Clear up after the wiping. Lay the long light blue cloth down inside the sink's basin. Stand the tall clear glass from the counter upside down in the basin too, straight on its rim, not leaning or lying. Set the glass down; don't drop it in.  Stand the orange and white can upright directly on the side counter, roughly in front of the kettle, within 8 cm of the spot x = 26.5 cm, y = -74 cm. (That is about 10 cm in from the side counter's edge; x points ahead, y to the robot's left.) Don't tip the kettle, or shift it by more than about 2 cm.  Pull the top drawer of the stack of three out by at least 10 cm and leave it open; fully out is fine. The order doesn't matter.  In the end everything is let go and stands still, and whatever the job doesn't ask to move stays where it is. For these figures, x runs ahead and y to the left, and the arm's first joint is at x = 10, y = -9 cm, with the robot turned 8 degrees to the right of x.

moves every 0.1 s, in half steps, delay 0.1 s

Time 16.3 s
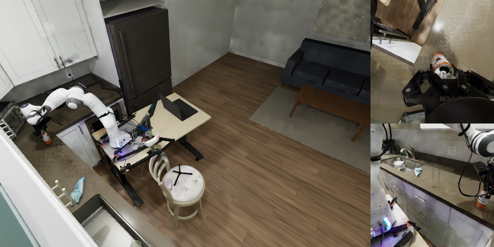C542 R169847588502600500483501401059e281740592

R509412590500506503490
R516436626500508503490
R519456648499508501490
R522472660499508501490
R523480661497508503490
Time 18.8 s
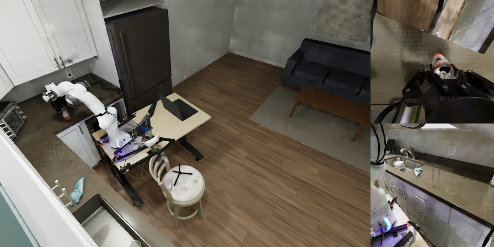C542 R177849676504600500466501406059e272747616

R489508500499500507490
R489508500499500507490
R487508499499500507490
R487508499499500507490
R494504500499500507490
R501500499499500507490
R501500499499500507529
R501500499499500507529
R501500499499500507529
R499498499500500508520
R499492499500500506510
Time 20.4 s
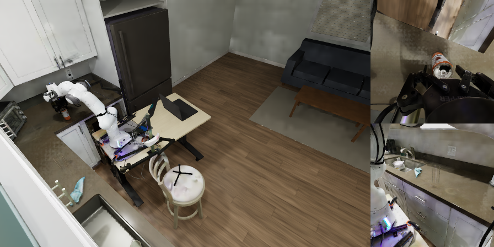C542 R177849677501600500466500406087e273746615

hold
hold
R499484501
R497466503
R500436497
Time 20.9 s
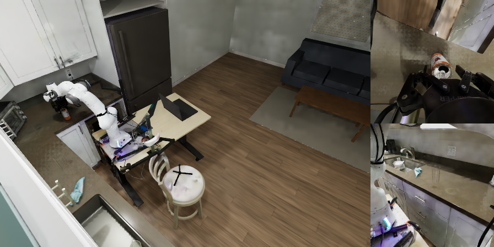C542 R178848676501600500466500406087e274745615

R504412490497502497500
R518414465491508492500
R529426445489514486500
R545450415483522477500
R552466394479528473500
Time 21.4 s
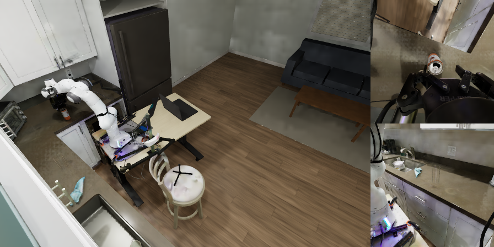C542 R180836670501600495464495407087e279741614

R559476378476532470500
R562480370474534472500
R566480365473536470500
R567478364472536472500
R567476361472536472500
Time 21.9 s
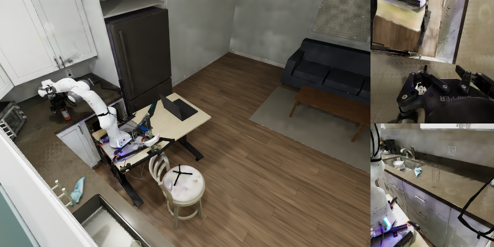C542 R189832648514596477448488415087e283738611

R569478360473536470500
R570480358473536470500
R569482357473536470500
R569484357474534472500
R569486357476534470500
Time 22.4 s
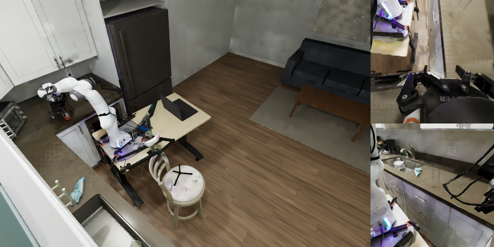C542 R200831622522587456431482430087e290734608

R569488357476532470500
R569490357476532470500
R569492357477532472500
R567494355477532472500
R563498357480532472500
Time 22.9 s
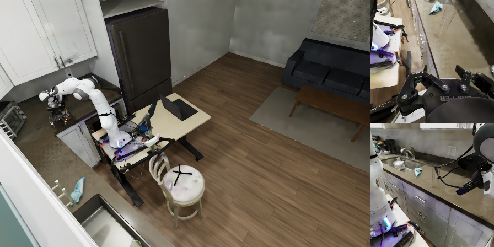C542 R211831594526574438418482445087e297730606

R559502358482532473500
R557506360483530475500
R555506360483530475500
R555506360483530475500
R553504361483532475500
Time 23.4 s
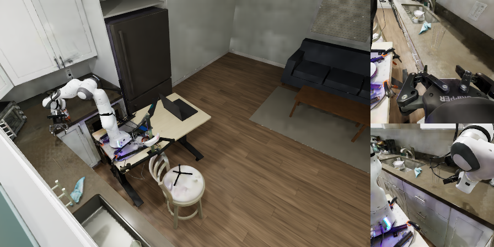C542 R222833566525559423409487461087e305728605

R550502370484530476500
R546502380484528476500
R538498399487524479500
R529496416490520482500
R517492441493516484500
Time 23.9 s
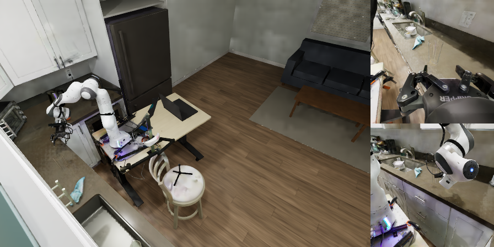C542 R232836542519545413403495476087e310726603

R507490456496514487500
R497486475499510490500
R493486487501506493500
R490484493503506494500
R487484496503504494500
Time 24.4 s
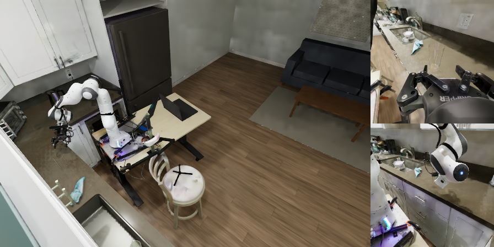C542 R235837536516542411402497481087e311726602

R489484494503504494500
R489486494501504493500
R489488494503504494500
R489490497
R490494499
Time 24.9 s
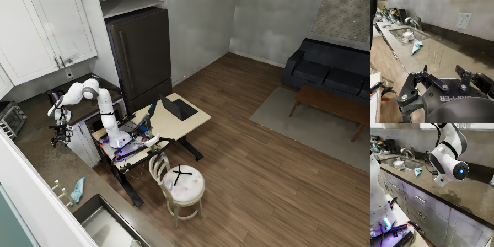C542 R234835535516542411402500483087e312726602

R493498501
R494502503
R497504503
hold
hold
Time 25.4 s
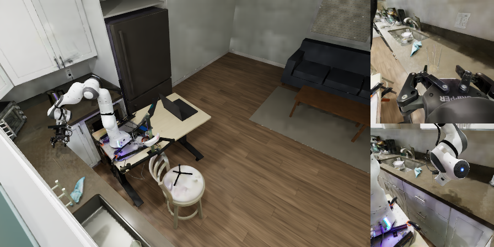C542 R233834535515542411401500484087e313726602

hold
hold
hold
hold
hold
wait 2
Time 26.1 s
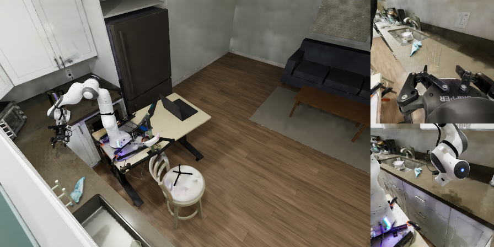C542 R233835535515543411401501484087e312726602

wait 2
R510504490494498500500
R517508480492498500500
R530520459484498499500
R539528443477500497500
R542540432469500497500
R539546432465500496500
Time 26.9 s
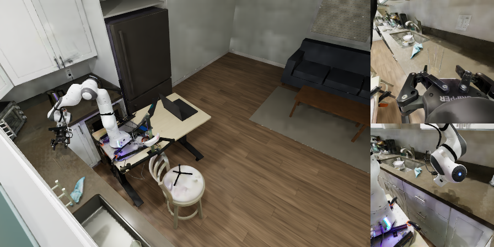C542 R236837529517536408402501482087e308727600

R529548436460502495500
R518550442458502495500
R511544435460502495500
R505540426462502496500
R503530424470502499500
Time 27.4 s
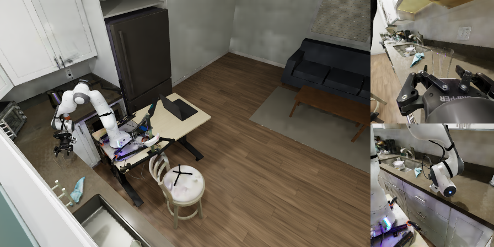C542 R242844518518512402402501482087e293733593

R503522424477502500500
R501512436486502500500
R501504450492502503500
R498498470494502503495
R497496486497502503495
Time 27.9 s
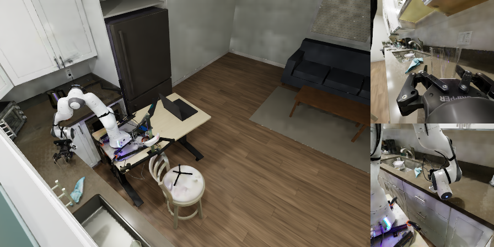C542 R244848506518501402402501482087e283740587

R497498494
hold
hold
hold
hold
hold
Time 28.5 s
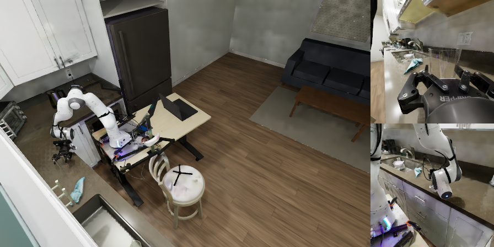C542 R243847504518500402402501482082e282740586

hold
hold
R501500504500500500467
R501498504500500500467
R501498504500500500471
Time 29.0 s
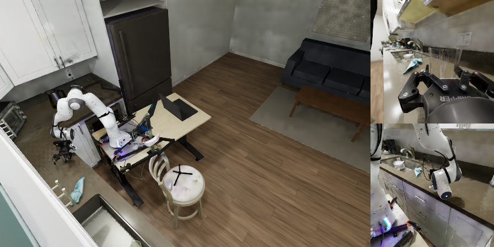C542 R243847504517500402402500483074e282740586

R503500503500500500481
R501500501500500500481
R501500501500500500481
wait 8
R500486500499500507490
R500472500499502516490
R493454510496504533490
R483438520493506550490
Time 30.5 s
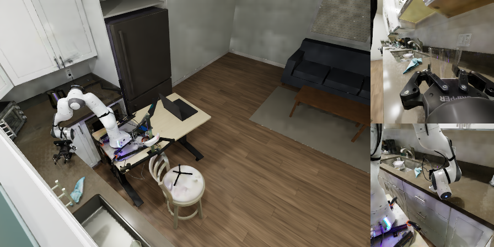C542 R243847505517499401402496483069e283740586

R469436540492508571490
R459442558490508583490
R454452572490508592490
R452462582491508598490
R449466585491508598490
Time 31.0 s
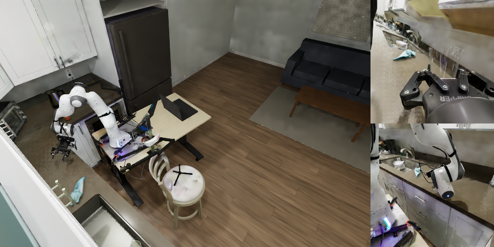C542 R237841513512501401413452489069e287736590

R451466586489506599490
R449468585489504599490
R447468585491504600490
R442472584493504600490
R438476585495504599490
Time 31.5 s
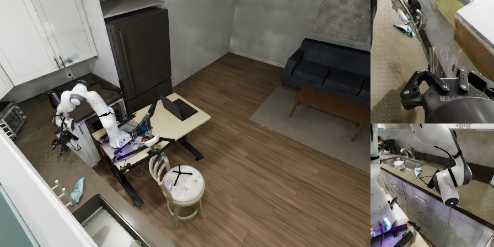C542 R229839529504502400457410497069e287735596

R438480585495502599490
R438486585498502599490
R438494585498502599490
R437498584499502600490
R438500582500502602490
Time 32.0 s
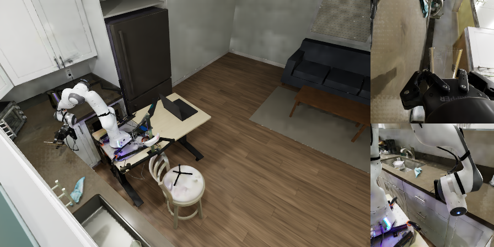C542 R219838546497502400517402498069e285737601

R438502582502500603490
R440506578503500605490
R442510575505500606490
R451522564505500609490
R458530554506498610490
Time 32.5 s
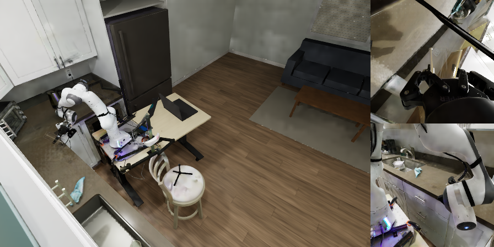C542 R210840560491502400573432492069e279741605

R466534540508496606490
R472536531507496600490
R477540523506494582490
R480542517503494565490
R483544511500494542490
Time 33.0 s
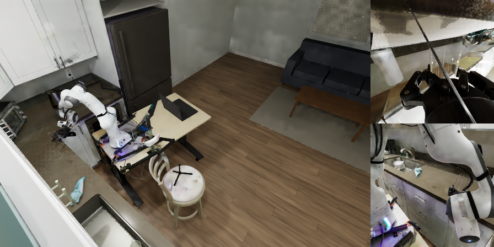C542 R206848567488502401598485488069e271747607

R484546507497494525490
R486540503497494514490
R486532500496494510490
R484522499496496507490
R483514500496496507490
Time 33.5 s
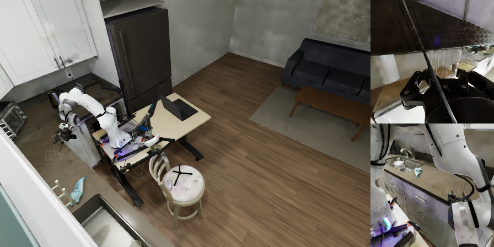C542 R206858568489502401599498489069e265753608

R483512500497496506490
R484512501
R486510500
R487510501
R487510501
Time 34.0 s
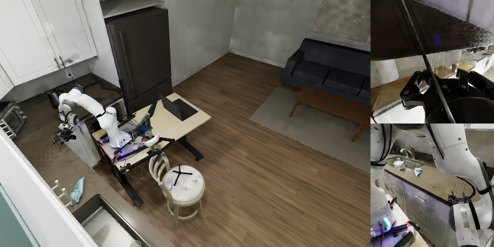C542 R205858568490500400600499490069e264755608

R490510501
R493510501
R499510501
R501512501
R501512501
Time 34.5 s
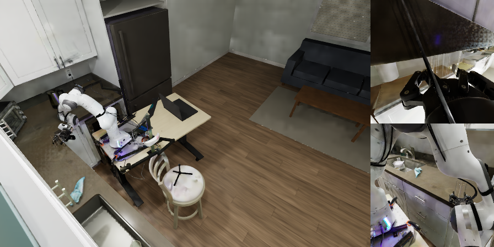C542 R203858568490499400600500490069e263756609

R503512500
R503506500
R501500499
R501500499503500500518
R501500499503500500518
R501500499503500500518
R501500499503500500510
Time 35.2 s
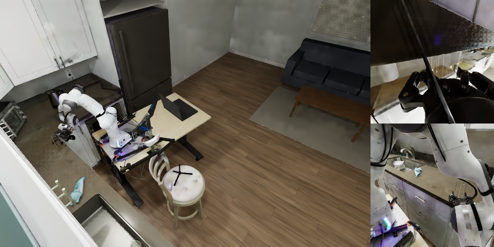C542 R203858568491499400600500491082e263756609

hold
hold
hold
R501496499
R501494499
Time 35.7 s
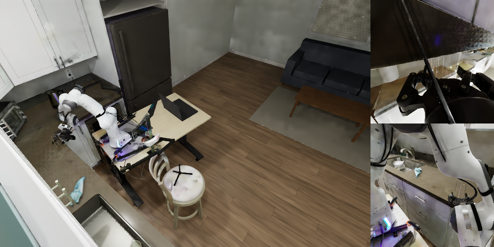C542 R203859568490499400600500490087e263756609

R501494499
R501494499
R503490514
R506486531
R507472558506500497500
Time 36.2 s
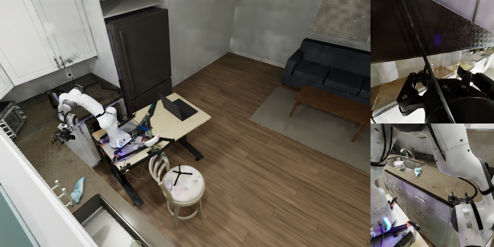C542 R203858568491500400600501491087e264755609

R509456582511502497500
R506438576528502494500
R505424561541502493500
R503414528557504488500
R506406500565504488500
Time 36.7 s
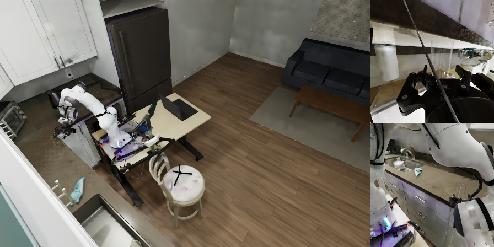C542 R203852581492516402600503492087e272747611

R511404483571504488500
R517404477571506488500
R520408480571508488500
R521412484569508490500
R521422487564508490500
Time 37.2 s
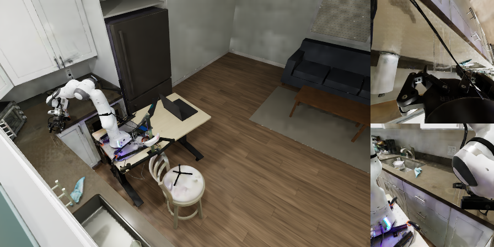C542 R202836581495561421600502495087e300729606

R518432487559510491500
R517448489549510493500
R514462491542508491500
R514480494528508491500
R511490497521508490500
